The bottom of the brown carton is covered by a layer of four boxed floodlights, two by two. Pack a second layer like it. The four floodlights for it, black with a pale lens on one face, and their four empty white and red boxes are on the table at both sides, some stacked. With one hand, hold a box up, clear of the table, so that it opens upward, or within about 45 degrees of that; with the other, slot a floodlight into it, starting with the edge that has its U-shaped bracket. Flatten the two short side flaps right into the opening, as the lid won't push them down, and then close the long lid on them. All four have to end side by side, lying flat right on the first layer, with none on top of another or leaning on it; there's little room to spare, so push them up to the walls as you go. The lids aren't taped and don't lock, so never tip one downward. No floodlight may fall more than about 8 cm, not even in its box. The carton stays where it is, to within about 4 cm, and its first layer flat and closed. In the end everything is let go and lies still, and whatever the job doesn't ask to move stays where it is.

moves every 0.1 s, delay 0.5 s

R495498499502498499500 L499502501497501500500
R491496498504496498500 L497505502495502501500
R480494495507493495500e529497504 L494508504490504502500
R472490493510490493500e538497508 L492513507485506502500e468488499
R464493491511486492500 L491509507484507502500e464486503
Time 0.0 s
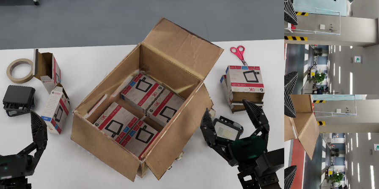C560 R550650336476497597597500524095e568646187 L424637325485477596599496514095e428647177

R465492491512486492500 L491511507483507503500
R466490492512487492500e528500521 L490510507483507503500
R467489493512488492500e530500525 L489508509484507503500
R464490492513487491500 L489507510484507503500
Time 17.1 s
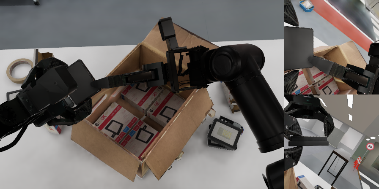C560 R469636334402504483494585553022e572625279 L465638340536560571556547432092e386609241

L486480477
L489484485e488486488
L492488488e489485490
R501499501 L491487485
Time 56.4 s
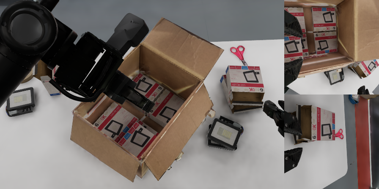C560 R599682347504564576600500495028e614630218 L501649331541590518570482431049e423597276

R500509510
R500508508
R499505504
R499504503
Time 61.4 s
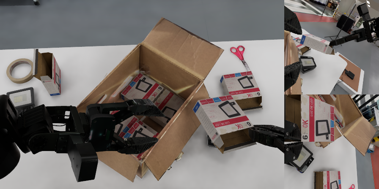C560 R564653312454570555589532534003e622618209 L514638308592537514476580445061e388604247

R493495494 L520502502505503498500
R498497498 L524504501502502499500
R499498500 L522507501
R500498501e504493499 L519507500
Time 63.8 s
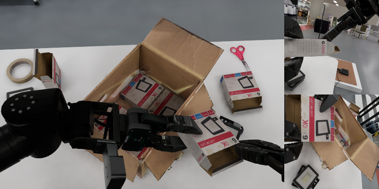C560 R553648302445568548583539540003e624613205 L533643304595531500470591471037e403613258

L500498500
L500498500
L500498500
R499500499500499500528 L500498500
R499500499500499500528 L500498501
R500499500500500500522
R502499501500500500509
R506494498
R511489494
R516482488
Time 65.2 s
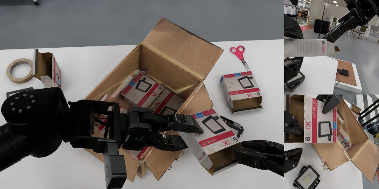C560 R554646300444568547582539542029e624612204 L533642305595531500471591471037e403613258

R514506498502509496508 L491498503497498498490
R509523508503514494508 L484497507495496497490
R500532508502515495515e484508477 L477495510492495496490
R497534508502514495512e484509481 L472494512490495495490
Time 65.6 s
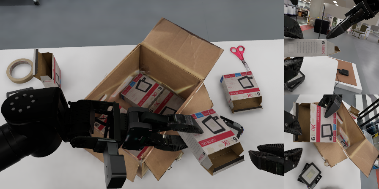C560 R560639295445569547583539541029e623609198 L533642305595531500471591471037e403613258

R495527503501509496508 L477497511492495496490
R494524504501509497512 L476498510492495496490
R498526509502512496510 L471494511489495494490
R494526507501510497508 L469496514490494495490
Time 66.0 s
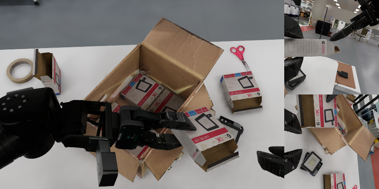C560 R566645298461570560592530526038e619611191 L527640307596526502476590463037e400612256

R494526507501510497512 L470496513490494495490
R496527509502511497510 L469495512489494495490
R493526508502510498507 L469497513490494496490
R494527508502511497512 L470496512490494495490e491503486
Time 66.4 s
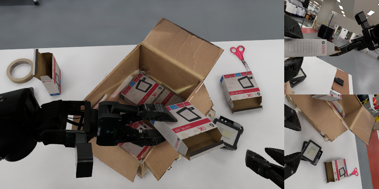C560 R567657302478570568597521510052e614617187 L516637311598519506486585450037e395612251

R495529509502512496510 L469495512489494494490e491503485
R493528507501510498508 L470496512489494495490
R494528508501510498512 L470496512490494495490
R497529510502512496510 L468496512489494495490
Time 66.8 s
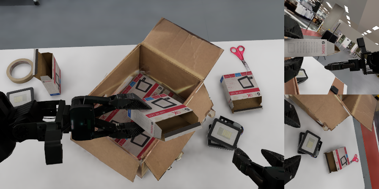C560 R567667306494569572599514494063e606625186 L503635316598513512497578437037e391611246

R494528509502511497508 L470497512489494496490
R493529508501510497516 L470497512490494496490
R496529509501511496513 L469497511489494495490
R495527509501510497510e484515517 L470498511490494495490
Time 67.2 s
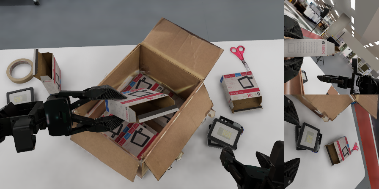C560 R567678310512566575597508478074e596635187 L491632321598506519510567426037e387611241

R492523509501508498505e492512519 L471500511490495495490
R491519510501505497500 L469502512489495495490
R491515509500503498500 L471504513490495496490
R490511508 L472508513490495496490
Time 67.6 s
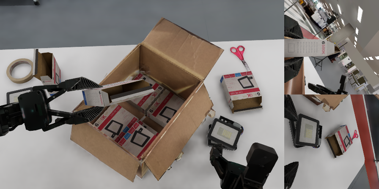C560 R568689314530561573592502461089e586642190 L477629326596502527522553418037e384609237

R490507509e504504516 L471512514490494496490
R490506508e508503517 L470514514491494496490e501508494
R493504507 L472516513491495496490e503510497
R496503504 L474517514492496496490
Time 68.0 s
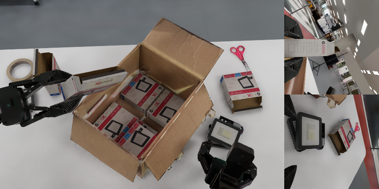C560 R565696317538559571588499453094e581647196 L465628331594498534532538413037e382608234

R498502503 L477517512493496497490
R498502502e508500508 L481514511494496497490
R498501501e510499508 L485512508495498498490
L489510506496498498490
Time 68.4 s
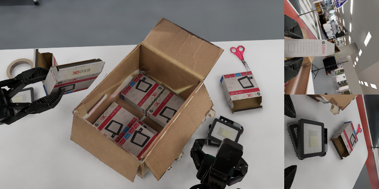C560 R561699320539559571588499452094e581649201 L452632336591497541541524412037e382609232

L490508505497498498490
L493508504497499499490
L494506504
L495504503498499499490
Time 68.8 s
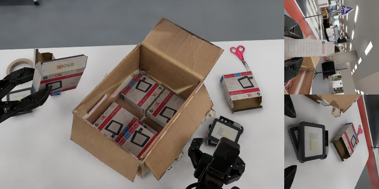C560 R560699320539559571588500452094e582649203 L444638340589496545545514412037e384612233

L495504503
Re506499504 L496504502499499499490
Re506499504 L496504502
L497503502498500499490
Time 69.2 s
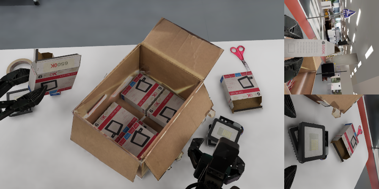C560 R560699320539559571588499452094e583649204 L441641342588497547547510413037e385613234

L499502501
hold
hold
hold
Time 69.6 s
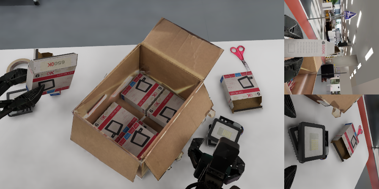C560 R560699321539559571588499452094e584648204 L438642343587496549549509413037e385614235

R501500501
R502500503
R504500505
R505501507
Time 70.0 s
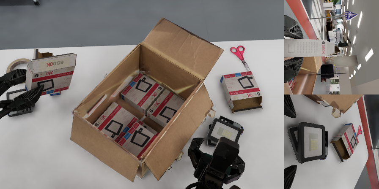C560 R560699320539559571588499452094e584648205 L438643344587496549549507413037e386614235

R505501506
R504501505
R504501506
R504500505
R504500505
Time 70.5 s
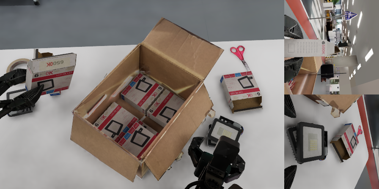C560 R561700322538559571588499453094e584649206 L438642344587496549549507413037e386614235

R504501506
R504501505
R504501505
R504501506
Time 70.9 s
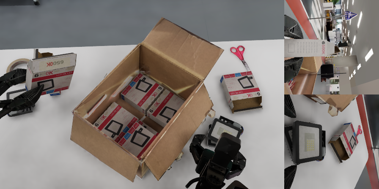C560 R562700324539559571588499452094e584649207 L438642344587496549549507413037e386614235

R504500505e506499505
R502500503501500500478e505498503
R501500501501499500478
R500500500500499500481
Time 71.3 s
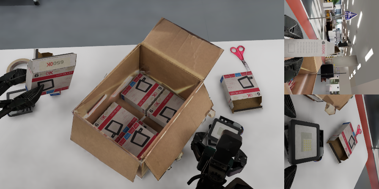C560 R563701326538559571588499453094e585649209 L438642344587496549549507413037e386614235

R501500499500500500483
R500500499500500500483
R500500500500500500483
hold
